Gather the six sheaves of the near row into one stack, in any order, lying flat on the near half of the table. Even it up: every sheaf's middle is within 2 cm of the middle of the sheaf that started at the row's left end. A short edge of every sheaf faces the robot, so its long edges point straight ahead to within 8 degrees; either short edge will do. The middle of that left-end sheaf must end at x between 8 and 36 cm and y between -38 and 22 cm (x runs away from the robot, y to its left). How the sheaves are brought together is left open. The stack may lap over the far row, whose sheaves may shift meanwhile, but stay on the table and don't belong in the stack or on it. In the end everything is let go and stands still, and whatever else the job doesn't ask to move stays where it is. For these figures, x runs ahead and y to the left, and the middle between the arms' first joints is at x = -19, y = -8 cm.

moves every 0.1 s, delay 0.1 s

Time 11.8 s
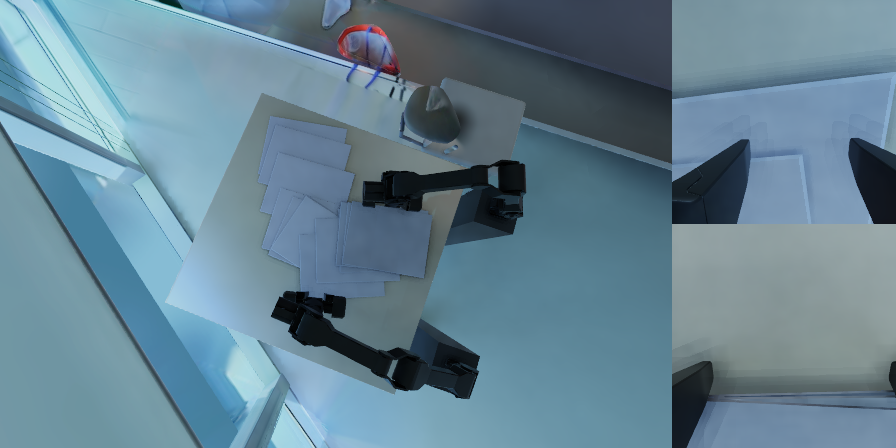C582 R541770302499600501600501490086 L483763227502596529400500510054

L554498477488499502528
L557505477488500501506
L556508477487500501500
L546512481488500501500
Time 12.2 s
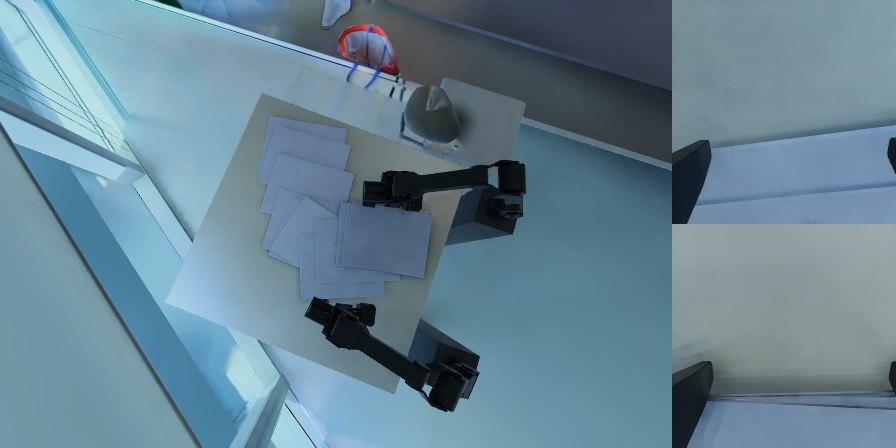C582 R541770302499600501600501490086 L505762218501599512401499510086

L535514484490499502500
L517514492495500502500
L505514497
L498510500
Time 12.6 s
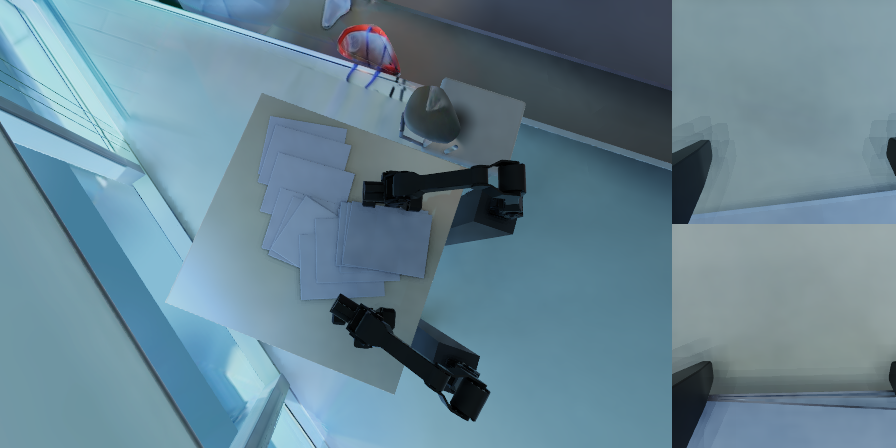C582 R541770302499600501600501490086 L517768213499600501401499510086

L498508500
L499506500
L499505500
L499502499
